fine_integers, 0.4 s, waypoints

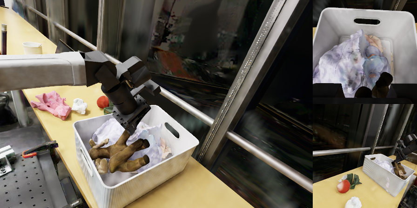R 535 -41 200, 60 5 -80, 7 -100 -1, 21. Camera 281 -387 560, 62 62 -49, 77 -60 22
53536,-4146,19979,-29480,-1026,-9925,2127

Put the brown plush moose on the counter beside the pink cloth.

53911,-4076,23994,-28975,-919,-11444,0
